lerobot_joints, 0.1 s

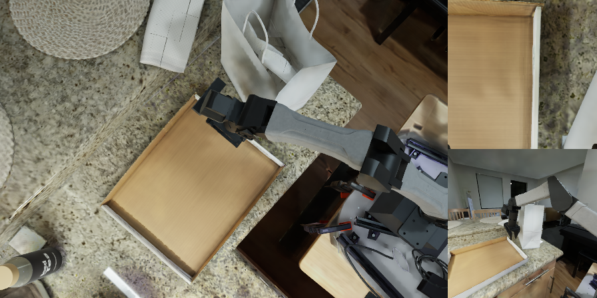R joints 17 148 131 -58 4 15, 500 148 105, 29 0 -96, 2 -100 0, 35. Camera 422 309 1066, 8 -11 -99, -78 -63 0
{"j1.pos": 16.8, "j2.pos": 147.7, "j3.pos": 131.3, "j4.pos": -57.7, "j5.pos": 4.5, "j6.pos": 15.2, "grip.pos": 47}

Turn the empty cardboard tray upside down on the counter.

{"j1.pos": 16.5, "j2.pos": 151.4, "j3.pos": 134.2, "j4.pos": -58.9, "j5.pos": 4.3, "j6.pos": 15.1, "grip.pos": 48}
